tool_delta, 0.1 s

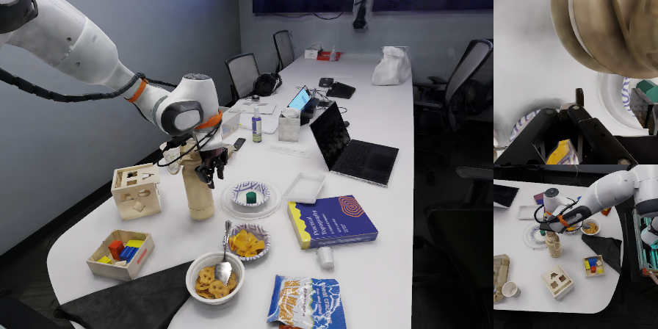R -123 509 723, 3 100 7, 51 -7 85, 50. Camera 677, -2 53 85, 100 4 0

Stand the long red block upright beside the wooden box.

R524347503509499492499
